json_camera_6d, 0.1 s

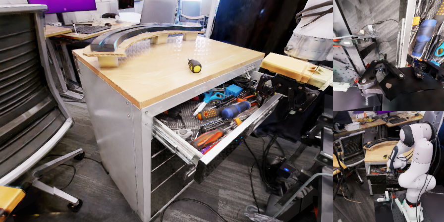R 327 1 500, -7 81 58, -66 -48 58, 63. Camera 201, 6 -81 -59
{"arm": {"position": [0.327, 0.001, 0.500], "rotation": [-0.747, 0.341, -0.571, -0.661, -0.476, 0.581], "gripper": 0.063}}

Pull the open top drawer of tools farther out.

{"arm": {"position": [0.362, 0.021, 0.470], "rotation": [-0.738, 0.361, -0.571, -0.672, -0.469, 0.573], "gripper": 0.061}}
